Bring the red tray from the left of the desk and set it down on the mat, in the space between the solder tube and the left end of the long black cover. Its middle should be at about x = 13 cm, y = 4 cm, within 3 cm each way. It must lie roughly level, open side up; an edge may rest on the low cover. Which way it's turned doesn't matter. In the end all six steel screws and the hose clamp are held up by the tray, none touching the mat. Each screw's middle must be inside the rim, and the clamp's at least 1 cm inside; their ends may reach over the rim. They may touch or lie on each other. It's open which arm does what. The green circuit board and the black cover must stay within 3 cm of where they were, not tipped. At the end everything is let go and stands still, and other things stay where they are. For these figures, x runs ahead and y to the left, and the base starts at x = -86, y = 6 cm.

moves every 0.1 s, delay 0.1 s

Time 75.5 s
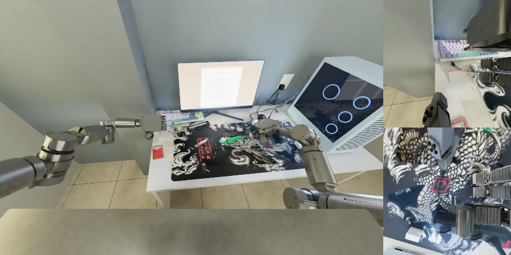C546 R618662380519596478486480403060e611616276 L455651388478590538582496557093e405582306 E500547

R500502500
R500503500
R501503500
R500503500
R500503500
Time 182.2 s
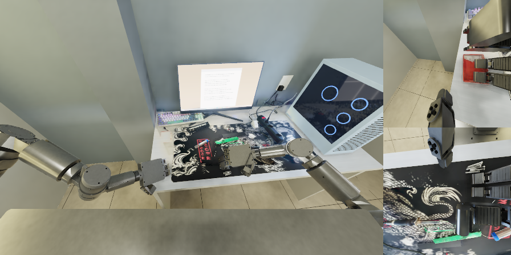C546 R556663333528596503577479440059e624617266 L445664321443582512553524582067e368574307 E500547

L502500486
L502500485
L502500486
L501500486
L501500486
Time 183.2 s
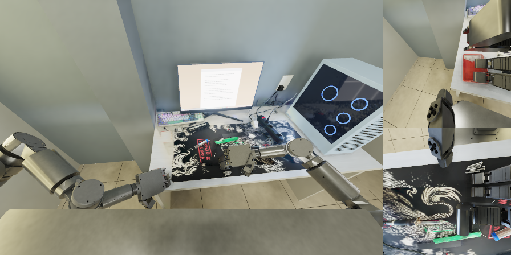C546 R556663333528596503577479440059e624617266 L447663309443582511553525581067e370579306 E500547

L504487507502503497505
L505492508503506495505
L503495506502505496500
L504497506502505496508
L505498507503506495508
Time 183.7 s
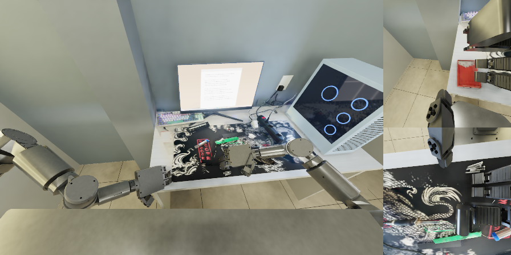C546 R556663333528596503577479440059e624617266 L449658312450585517559519578072e366576306 E500547

L505498506503506494500
L503498506503506495500
L502498505502505497500
L503498505502504497508
L503499504502504497508
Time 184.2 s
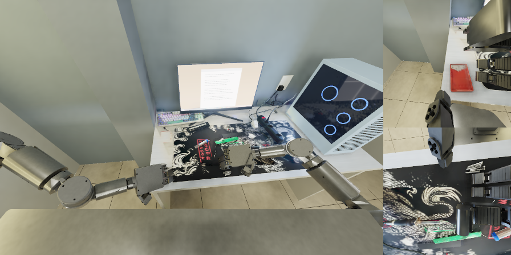C546 R556663333528596503577479440059e624617266 L452656315460588526569509572080e360575303 E500547

L502499504502504497500
L502499504501503497500
L502499503501503498500
L502499503502503498500
L502499503501502498500
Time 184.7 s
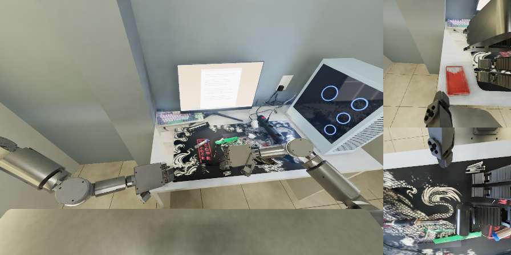C546 R556663333528596503577479440059e624617266 L453656317467589531573504568083e356575301 E500547

L501499502501502498500
L501499502501502498500
L501499502
L501499502501502499505
L502499502501502498505
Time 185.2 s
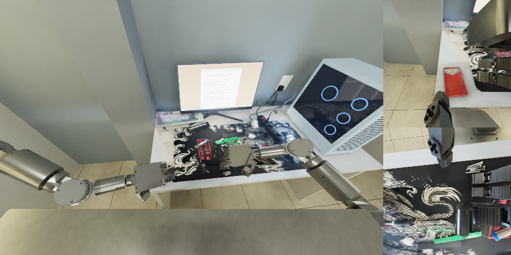C546 R556663333528596503577479440059e624617266 L454656318470590533576501565085e355576300 E500547

L501499502501502498500
L501499502
L501500502501502499500
L502499502501502498500
L501499502501502499500
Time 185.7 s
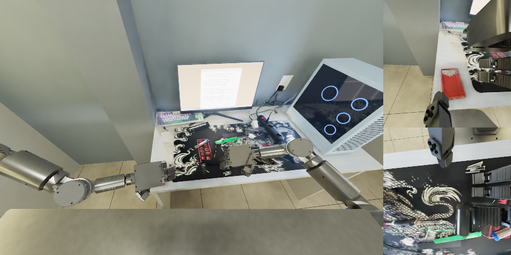C546 R556663333528596503577479440059e624617266 L455655319474590535578498563087e353577299 E500547

L501499502501502499500
hold
hold
hold
hold
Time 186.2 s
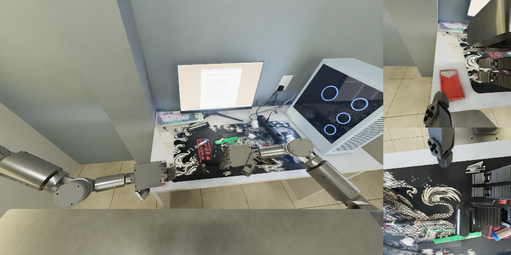C546 R556663333528596503577479440059e624617266 L455655320476590536579496562087e352577298 E500547

hold
L499502501500505500500
L498504501500509500500
L496506501502512500500
L496506501501513500500
L497505501502511501500e503490506
L498504502503510500500e508488510
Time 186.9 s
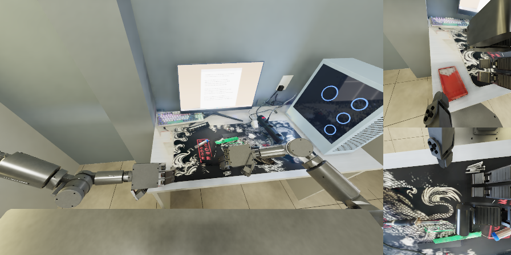C546 R556663333528596503577479440059e624617266 L454659319483591538588497547087e350576297 E500547

L498503502501510500500
L498503501501510500500
L499503501501506500500
L500503501501503500500
L501503500
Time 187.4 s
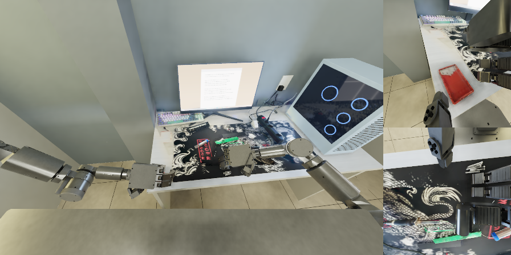C546 R556663333528596503577479440059e624617266 L452661320488590541594497535087e353572300 E500547

L500503500501502500500
L500503500
L500503500
L500502500
L500502500
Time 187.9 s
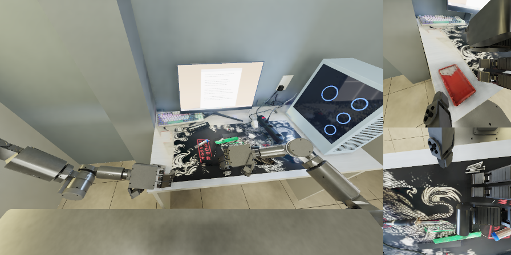C546 R556663333528596503577479440059e624617266 L452663320489590542594497533087e355573301 E500547

L500502500
L500502500
L500502499
L500502499
L500502500
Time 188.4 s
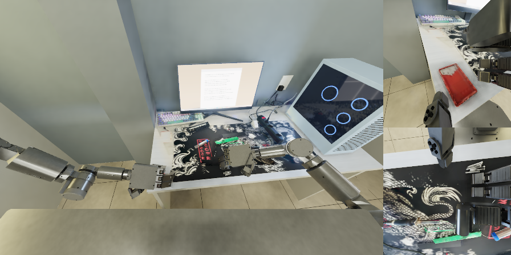C546 R556663333528596503577479440059e624617266 L452664320488590542594497533087e355573301 E500547

L500502500
L500502500
L501502500
L501502500
hold
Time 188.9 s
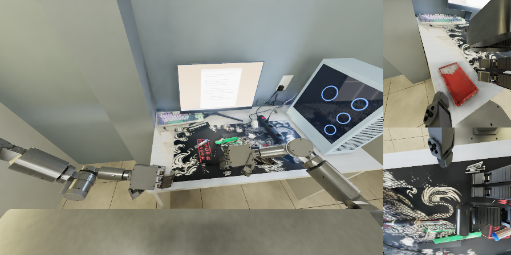C546 R556663333528596503577479440059e624617266 L452665320488590543594497533087e355574301 E500547

hold
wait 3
L499501500
hold
hold
hold
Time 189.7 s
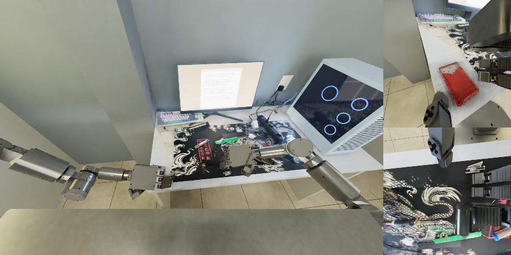C546 R556663333528596503577479440059e624617266 L452665320489590543594497533087e356575301 E500547

L500504502
L500505503
L500504501500500500496
L500504501
L500503501500500500492
L501502501
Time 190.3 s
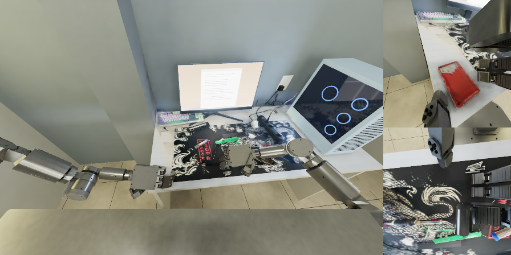C546 R556663333528596503577479440059e624617266 L453667321489590542594496533080e357576301 E500547

L501502501501501500495
L501501499500500500495
L500508501501501501496
L501504500500501500494
L501501500500500500496
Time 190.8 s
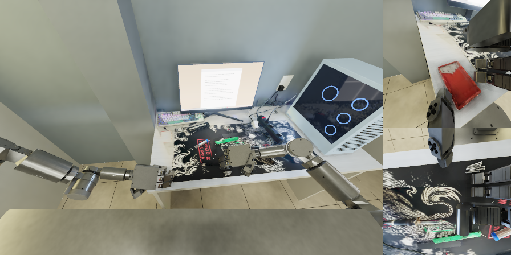C546 R556663333528596503577479440059e624617266 L453668322490590542594496533063e357576301 E500547

L500500500500500500494
hold
L500500500500500500506
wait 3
L500502500500500500495
L499503501500500500495
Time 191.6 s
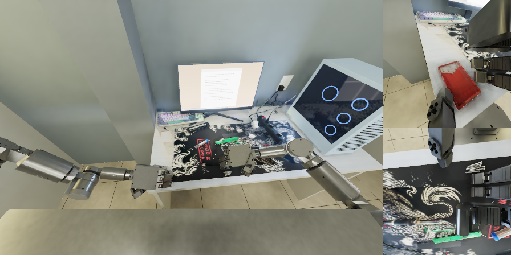C546 R556663333528596503577479440059e624617266 L453668321490590542594495533058e357577301 E500547

L500501501500500500505
L500501500500500500507
L500501500500500500505
L500500500500500500506
L499500500500500501506
L499501500500500501505
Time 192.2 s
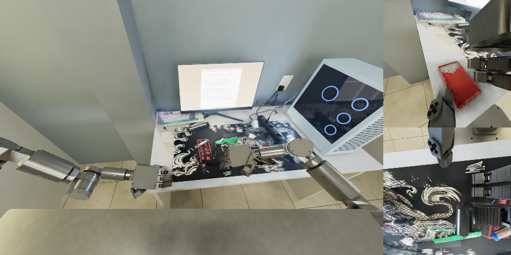C546 R556663333528596503577479440059e624617266 L454668322490590543595495532054e358577301 E500547

L500500500500500500505
L500500499500500500505
L499502500
L499503501
hold
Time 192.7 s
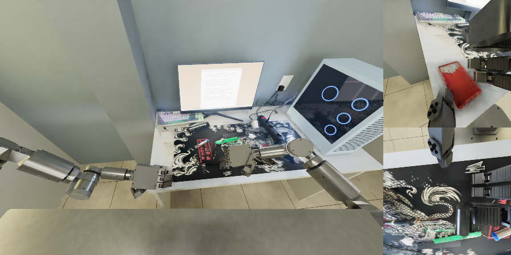C546 R556663333528596503577479440059e624617266 L454668322491590543595495532054e358577301 E500547

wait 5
L500501500
L500500500
L500500500
L499500500
L499499499
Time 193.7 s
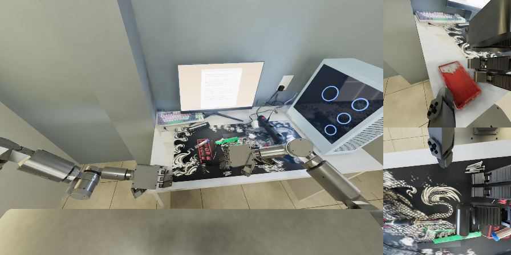C546 R556663333528596503577479440059e624617266 L454668322490590543595495532054e358577301 E500547

L499498499
hold
hold
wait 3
L501497497
L503494494
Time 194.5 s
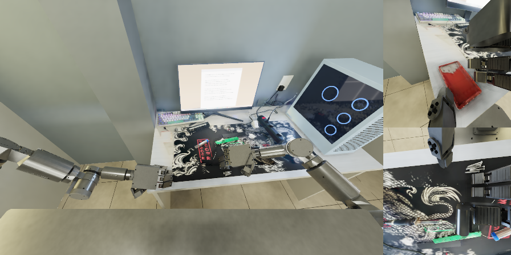C546 R556663333528596503577479440059e624617266 L454668322490590543595495532054e358577301 E500547

L502496490500501500500
L501498487500502499500
L500500487500502499500
L500500486500502500500
L500500486500502500500
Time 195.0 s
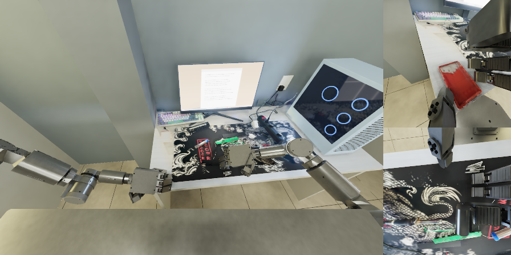C546 R556663333528596503577479440059e624617266 L454667315491590543595495530054e356577300 E500547

L501499486500503500500
L501500486
L500500486500502500500
L500500487
L500500493500501500513
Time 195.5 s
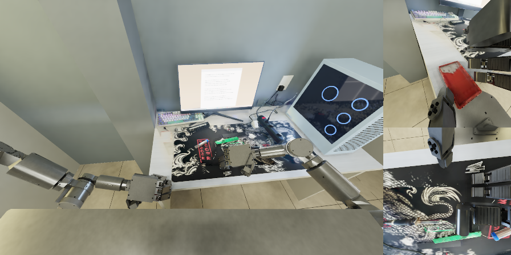C546 R556663333528596503577479440059e624617266 L454667308492590544597496526054e355577300 E500547

L500500498500501500512
L500499500500501500512
L500499500500500500510
L500498501500500500513
L499498501500500500509
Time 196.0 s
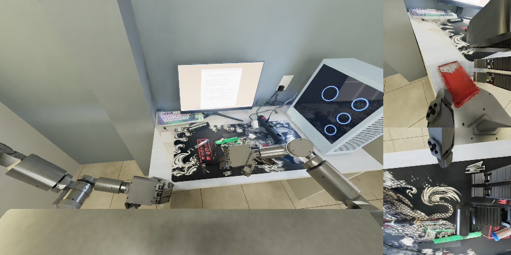C546 R556663333528596503577479440059e624617266 L454667306493590542597496525069e354577299 E500547

L499498499500500500506
L500499497
L500501498
L500503500
L500504500
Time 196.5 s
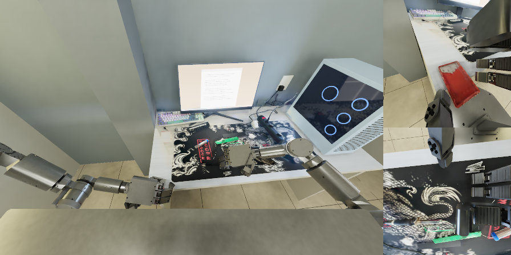C546 R556663333528596503577479440059e624617266 L453667306493590543597496525076e354577299 E500547

L501504500
L501503500500500500490
L501501500500500500490
L501500500501500500491
L501500500501500500494
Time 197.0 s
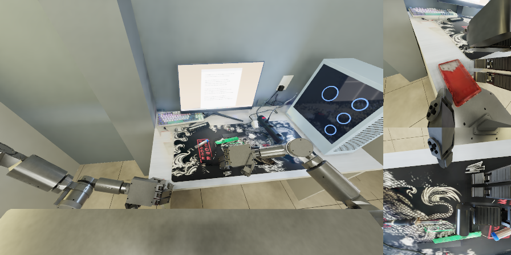C546 R556663333528596503577479440059e624617266 L453669306492590543597497525065e355578299 E500547

L501500499500500500491
hold
hold
L500500500500500500507
L500500500500500500505
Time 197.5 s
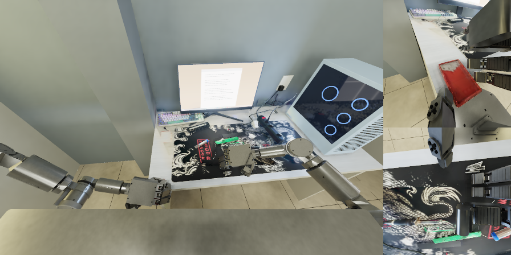C546 R556663333528596503577479440059e624617266 L454669306492590544597496525055e355578299 E500547

L500500500500500500505
L500500500500500499506
hold
hold
hold
hold
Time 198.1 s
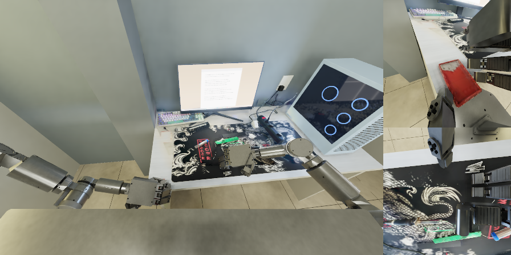C546 R556663333528596503577479440059e624617266 L454669306493590543597496525055e355578299 E500547

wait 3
L500495500
L500490500
L501486505
L501484509
L502483513
L503482514
L502489509
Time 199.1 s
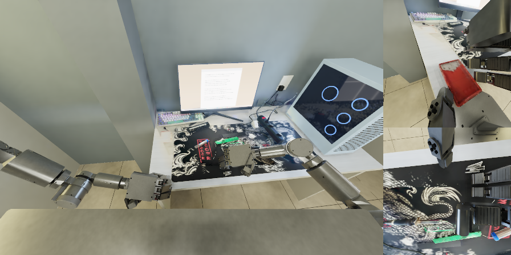C546 R556663333528596503577479440059e624617266 L454662310493590542597496525054e354573300 E500547

L500497503
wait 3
B499496500
B497491500
B495487500
B493484501
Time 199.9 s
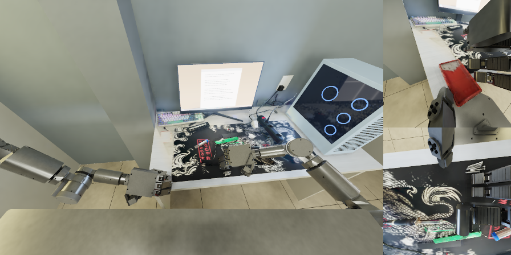C546 R557663333528596503577479440059e625617266 L455659312493590544597495525054e354571301 E500547

B492483501
B491483500
B491482500
B491482500
B491482500
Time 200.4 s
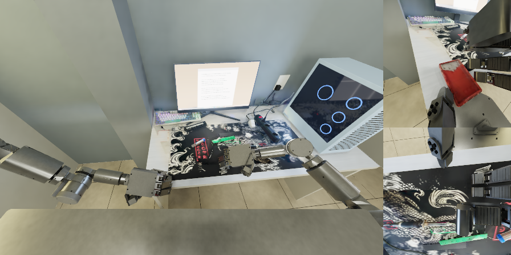C547 R562665333528596504579479442059e631618268 L461661310492590544596495527054e360572296 E500547

B491482501
B491483501
B491483500
B491483500
B491482501
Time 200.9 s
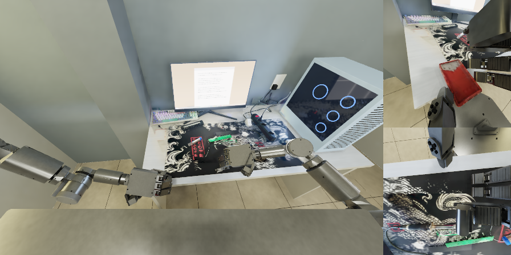C546 R561665334528596504578479441059e630618268 L460660311492590544596495527054e359572299 E500547

B491482501
B491482500
B492482500
B492482500
B494487501
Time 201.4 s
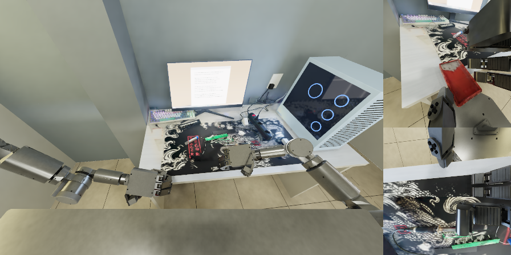C546 R563666332528596504579479442059e632619267 L462662309492590544596495528054e360573295 E500547

B495491500
B497495500
hold
hold
hold
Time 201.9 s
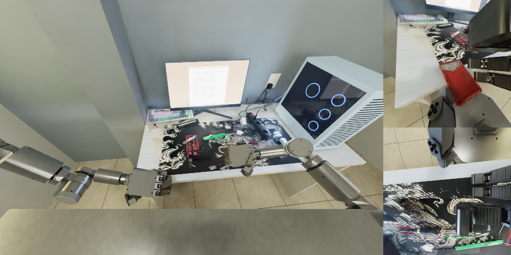C547 R563667337528596504580479443059e633620273 L462662313491590543596495529054e362574298 E500547

hold
R495499503 L506500500
R490499506 L512500499
R489499508500499500500 L515501499
R488499508 L515501499499499500500
R492499505 L509500499
R492499504 L509500499
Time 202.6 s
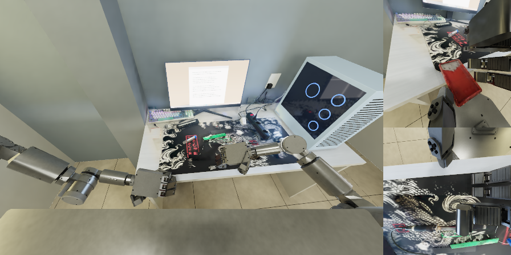C547 R559666340528596504580479444059e630619277 L468663312491590543596496529054e365577299 E500547

R490500506500499500500 L513501500
R489499508 L515501499
R489499507 L514501499500499500500
R488499507500499500500 L514501499
R488499507 L515500499
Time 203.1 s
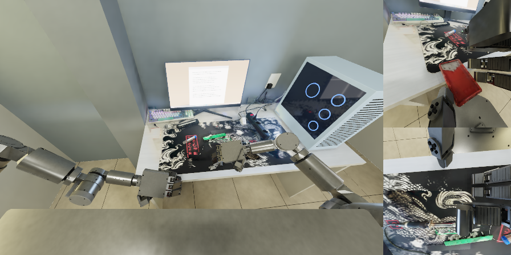C547 R553666343528596504581478445059e625618281 L475664312490590543595496530054e368581300 E500547

R489499507 L514500499
R492499506500499500500 L514501499499499500500
R493499505 L514501499
R494499504 L514501499
R494499503 L514501499
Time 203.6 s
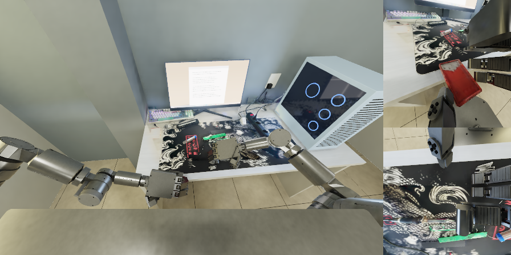C547 R549666346529596505581478446059e621617285 L483664312490590542595496531054e373585301 E500547

R494499504 L515500499500499499500
R493500504 L515500499
R493500504500499500500 L514501499e515500506
R496499502 L508501499e513495507
L509500500499499500500
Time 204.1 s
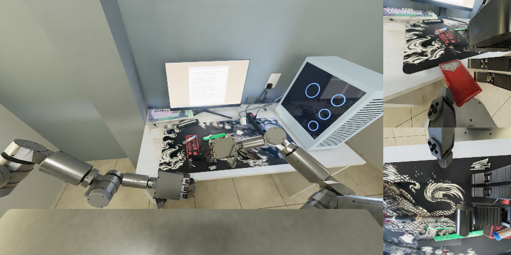C547 R546666348529596505582478446059e619617286 L489665310491591541595496531054e378588302 E500547

L513500500
L515500499
L514500499
L514501499
L515501499500499500500e518498505
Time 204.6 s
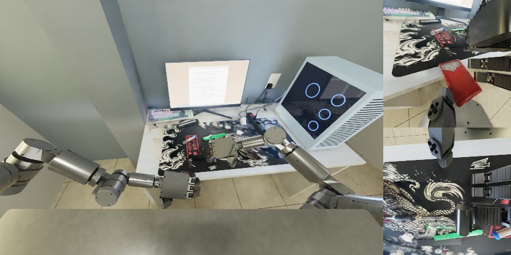C547 R546666348529596505582478446059e619616287 L496664311490591541594495532054e384589304 E500547

L515500499e519496506
L509500499
L509500500
L512502499499499500500
L514501499
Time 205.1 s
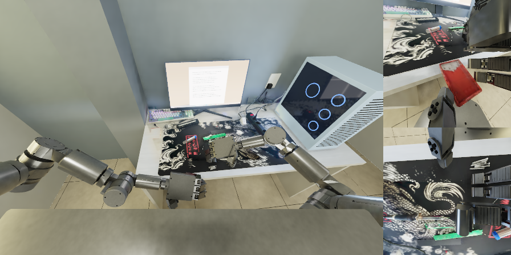C547 R546666348529596505582478446059e619616287 L502665311489591541594496533054e391589305 E500547

L514501499
L515501498e517498502
L515501498e518498503
L514501499500499500500
L514502499
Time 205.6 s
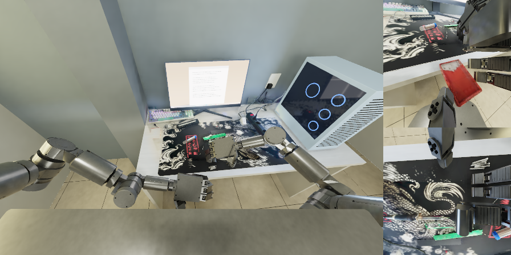C547 R546666348529596505582478446059e619616287 L509667310489591540594497534054e398590306 E500547

L514503498
L514502499501501500500
L515502498
L515502498
L514502498501500500500
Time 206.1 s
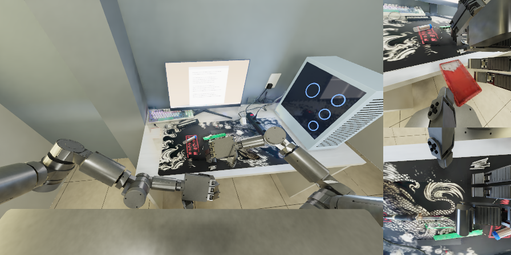C547 R546666348529596505582478446059e619616287 L517668310489591541594495534054e405592305 E500547

L514503498e517499499
L509502499e512498500
L509501499
L511502499501500500500
L513502498
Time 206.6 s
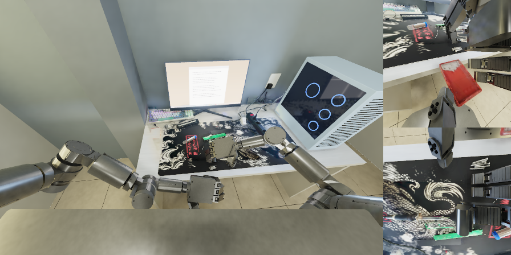C547 R546666348529596505582478446059e619616287 L522669310489590542594496534054e411593304 E500547

L512502497
L510502498501501500500
L509502499
L508502499
L508502498
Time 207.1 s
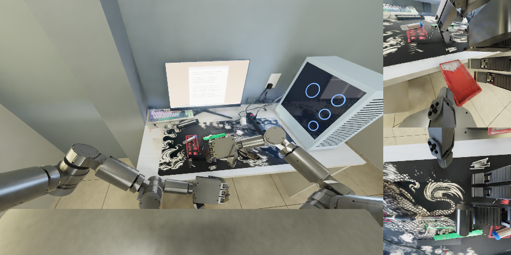C547 R546666348529596505582478446059e619616287 L528670309489589543594495534054e416594303 E500547

L507502499
L506501499
L503500500
L503500499
L504501499
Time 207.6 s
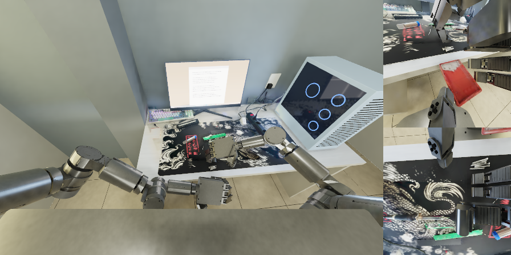C547 R546666348529596505582478446059e619616287 L530671309489589543594495533054e419595302 E500547

L505501499
L504501499501500500500
L504500499
L504500499
L503500500
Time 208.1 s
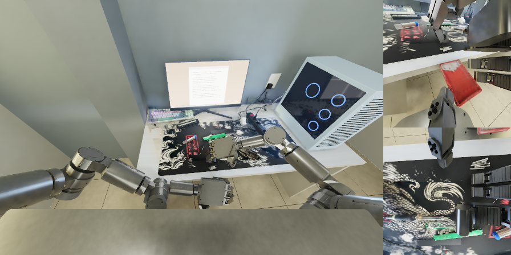C547 R546666348529596505582478446059e619616287 L532671309489589544594495533054e421596301 E500547

L502501500
L502501500
L503500499e505497500
L503500499e505497500
L503500499
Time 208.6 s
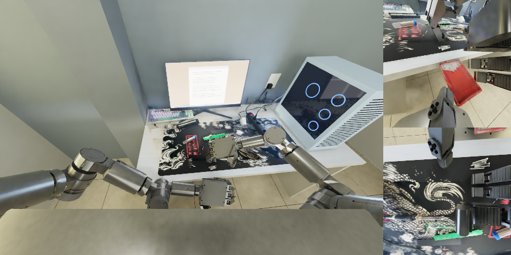C547 R546666348529596505582478446059e619616287 L533673307489589544594496533054e422596300 E500547

L502501500
L502500500
L502500500
L503500500
L503500499
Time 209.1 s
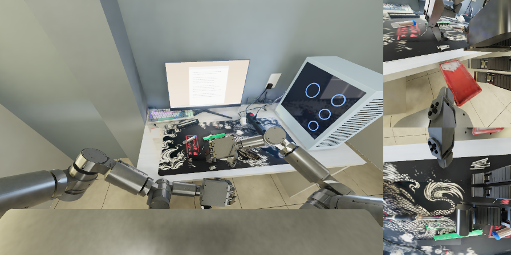C547 R546666348529596505582478446059e619616287 L534673308489589544594495533054e423596300 E500547

hold
hold
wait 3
L501501501501500500500
L502501500
L502501500502501499500
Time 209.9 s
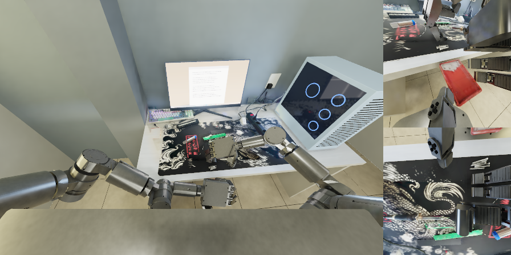C547 R546666348529596505582478446059e619616287 L535673308489589545594495533054e424597299 E500547

L502501500
L502501500
L501502500
L501502500501500500500
L502501500
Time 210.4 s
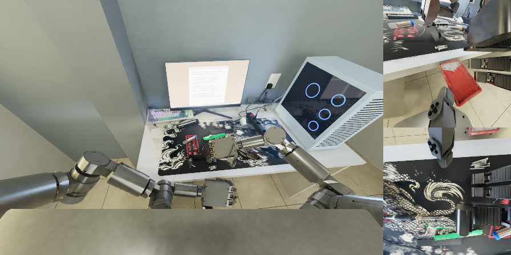C547 R546666348529596505582478446059e619616287 L536674309490588547594494532054e425598298 E500547

L502501500502500500500
L502501500
L502501499
L502501500501500499500
L502502500
